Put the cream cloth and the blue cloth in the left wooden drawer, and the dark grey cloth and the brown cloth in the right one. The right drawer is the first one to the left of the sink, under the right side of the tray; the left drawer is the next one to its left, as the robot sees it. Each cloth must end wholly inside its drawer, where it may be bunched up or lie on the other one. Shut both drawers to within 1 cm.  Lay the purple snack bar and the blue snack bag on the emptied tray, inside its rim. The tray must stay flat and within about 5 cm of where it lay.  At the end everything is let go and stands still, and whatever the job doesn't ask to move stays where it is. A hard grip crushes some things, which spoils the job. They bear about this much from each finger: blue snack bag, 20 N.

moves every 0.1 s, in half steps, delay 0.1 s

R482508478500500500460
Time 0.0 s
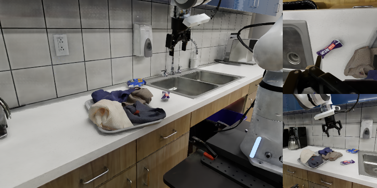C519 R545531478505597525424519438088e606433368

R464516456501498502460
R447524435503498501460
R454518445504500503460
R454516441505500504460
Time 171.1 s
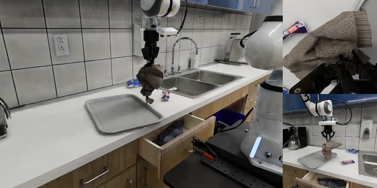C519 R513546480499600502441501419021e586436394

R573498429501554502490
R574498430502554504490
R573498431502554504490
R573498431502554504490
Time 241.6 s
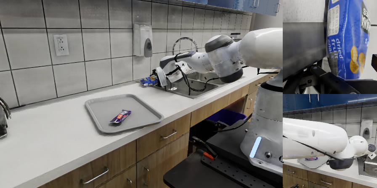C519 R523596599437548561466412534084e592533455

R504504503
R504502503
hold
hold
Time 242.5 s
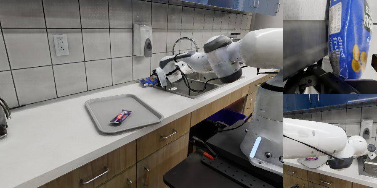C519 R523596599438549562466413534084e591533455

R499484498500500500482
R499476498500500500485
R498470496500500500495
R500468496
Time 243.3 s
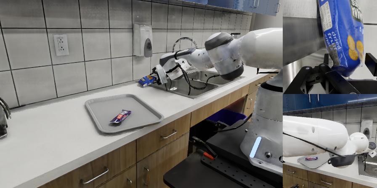C519 R523591600438548561465412533066e592529456

R502484490
R502490490
R502498490
R502500490
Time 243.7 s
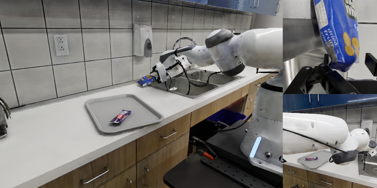C519 R523588600438548561466412534066e593526456

R503500492
R500500491
R495500491
R494500492
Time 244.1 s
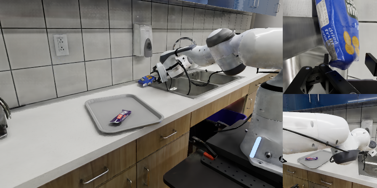C519 R524588600438548562466412534066e594525457

R495500494
R496500497
hold
hold
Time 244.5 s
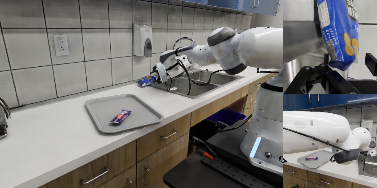C519 R523589599438549562466413534066e596524457

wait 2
R502504504
R504510503
R506516504
R507520505
R507524505
R507528505
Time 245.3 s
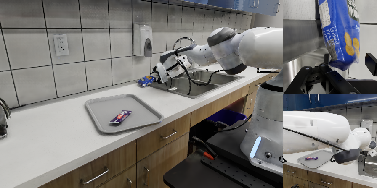C519 R524589599438549561465413534066e596524457

R508530507
R508530507
R506524508
R502518508e476518497
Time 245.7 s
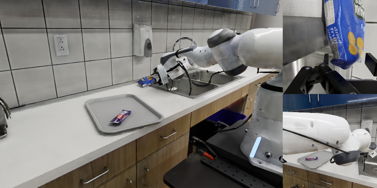C519 R525592599439549562464413534066e596526457

R497512508e476516497
R495508507
R494504505
R494506505
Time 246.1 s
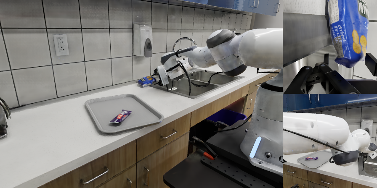C519 R526593599439549562465413534066e595526456

R499506507
R504506507
R508504507
R507502505
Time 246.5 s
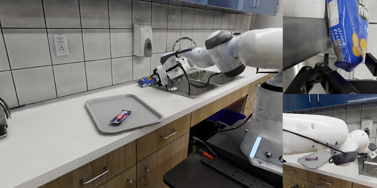C519 R525594599438549561465413534066e593527456

R504500503
hold
hold
hold
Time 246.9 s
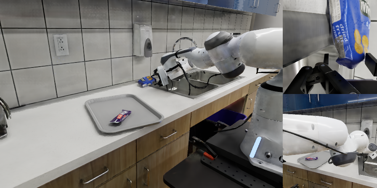C519 R525594600438549562465413534066e592528456

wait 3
R495496496
R490492494
R489492492
R486492489
R485492488
R486490489
R485488488
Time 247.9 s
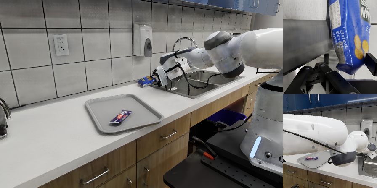C519 R523595599438549561465413534066e592528456

R485486488
R484488486
R479488481
R475490477e507466505
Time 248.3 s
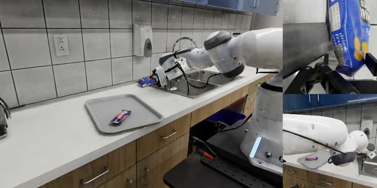C519 R523594598439549562465413534066e592528456

R472490476e507466505
R472490476
R472492476
R475498477495496498500
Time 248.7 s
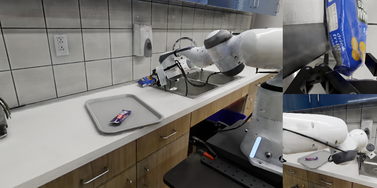C519 R523593598438547563467412533066e592526456

R480502479495496498500
R488506481
R498504487
R504504491
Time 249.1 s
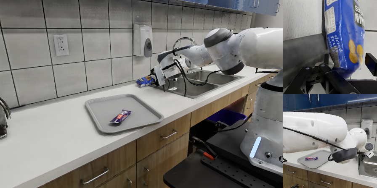C519 R519593597437547562466412533066e592525456

R506504495
R505504497
R504504500
R503504501
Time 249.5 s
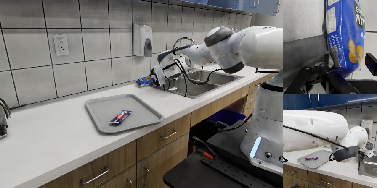C519 R519593595437549561465413534066e593523457

hold
hold
R501498502503502501500
R499494503504502503500
R496490502507502505500
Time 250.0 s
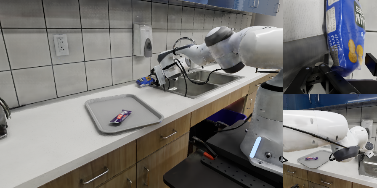C519 R520593595438549561465413535066e593523457

R493484504508500507500
R491480505509500509500
R488478508512500510500
R488476511514500509500
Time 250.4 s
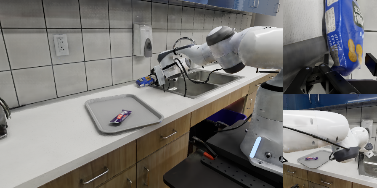C519 R519592595437547562468412534066e594523457

R489476514514500509500
R490476516515502508500
R491478518516502510500
R496482518514502506500
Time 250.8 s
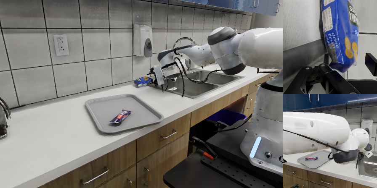C519 R517590595435543563471410532066e595524457

R505488518512502505500e489516497
R510490520510504502500
R510488520508504503500
R508484520508504503500
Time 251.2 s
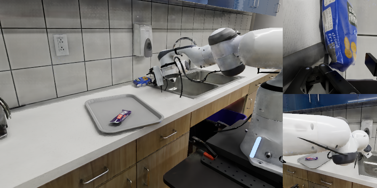C519 R516590595435541564473409530066e595525457

R506484520507502501500
R505488518507502501500
R502494513
R499500507
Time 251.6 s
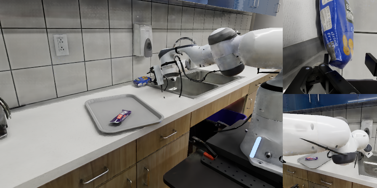C519 R517588596435539566473408528066e594525456

R499504503
R500504500
hold
hold
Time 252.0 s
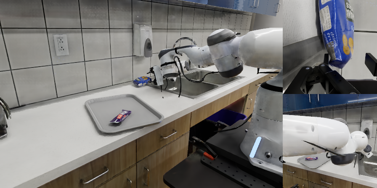C519 R517588597436538566473408527066e593527456

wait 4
R508498489
R519498479
R527496470
R536496461
R534486453489506501500
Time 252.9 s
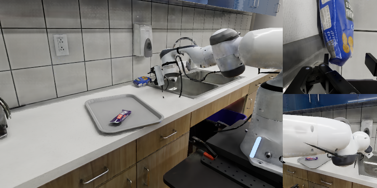C519 R519588596435537566474407526066e597526457

R529474447482512500500
R513456446471520501500
R503444449462524501500
R499444451454528499500
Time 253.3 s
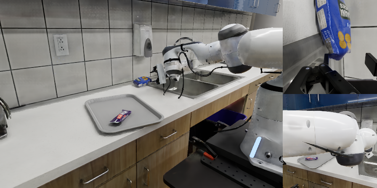C519 R521585592437540567479409535066e603519457

R503448458453532497500
R507456465454536499500
R507464470456538502500
R509480473460538509500
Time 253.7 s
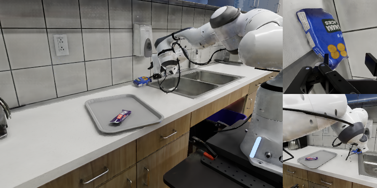C519 R516577587444552565488418555066e595502456

R510492477464540516500
R510504477466540522500
R510514479467540524500
R506518481470542524500
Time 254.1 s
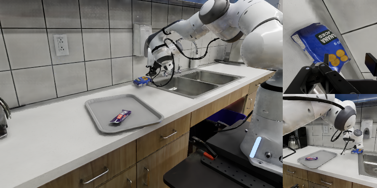C519 R512573584449557565506427568066e583493453

R501516484470542524500
R494512488471544526500
R491510491473544525500
R487510493473544525500
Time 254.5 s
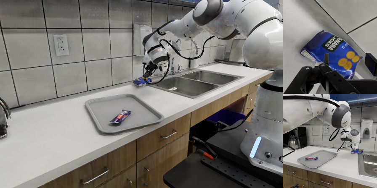C519 R508576581453560565528441575066e576492451

R487510493473544527500
R491510496475542526500
R496508497476538524500
R503508501480532522500
